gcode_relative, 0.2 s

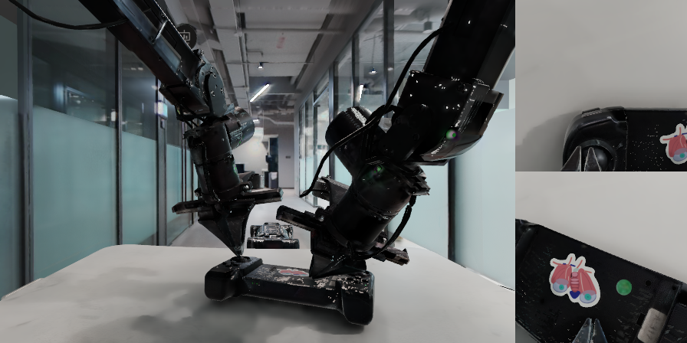R 410 -63 41, 58 35 -74, 10 -93 -36, 0. L 475 43 56, 25 -23 -94, -31 -94 15, 4. Camera -23 7 182, 100 1 -2, 1 -100 0

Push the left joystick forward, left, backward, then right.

T1 G91 G1 X0.0 Y0.0 Z0.0 A0.1 B-0.4 C0.0 S0.0
T2 G91 G1 X-3.9 Y0.9 Z0.5 A0.0 B-0.2 C-0.1 S3.3
